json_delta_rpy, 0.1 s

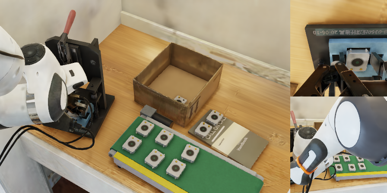R 587 224 48, 28 9 -95, -31 95 0, 49. Camera 149 -369 899, 54 40 -74, 59 -81 0

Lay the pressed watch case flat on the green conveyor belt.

{"arm": {"position": {"x": -0.9, "y": 0.7, "z": 1.5}, "rotation": {"roll": 0.1, "pitch": -0.1, "yaw": -0.1}, "grip": 0.23}}
